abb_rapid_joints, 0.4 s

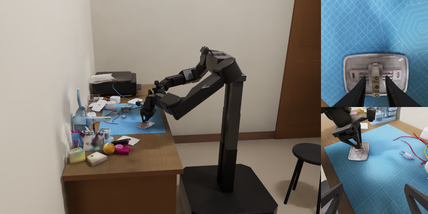R joints -9 56 23 -100 -51 30 21, 402 -244 120, 55 70 -46, 79 -62 1, 98. L joints 58 -12 -84 81 62 30 -65, 478 -39 41, 25 -20 -95, -63 -77 0, 31. Camera 561 1784 803, -10 -93 -34, -99 10 0
T_ROB_R: MoveAbsJ [-8.5,56.1,23.3,-99.9,-51.1,30.4,20.8], vmax, fine, tool0;
T_ROB_R: g_MoveTo 98.4;
T_ROB_L: MoveAbsJ [57.7,-11.7,-84.3,81.2,62.0,30.1,-64.8], vmax, fine, tool0;
T_ROB_L: g_MoveTo 31.3;

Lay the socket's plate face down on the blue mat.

T_ROB_R: g_MoveTo 99.6;
T_ROB_L: MoveAbsJ [59.3,-14.6,-83.4,90.0,61.7,34.9,-69.1], vmax, fine, tool0;
T_ROB_L: g_MoveTo 32.0;
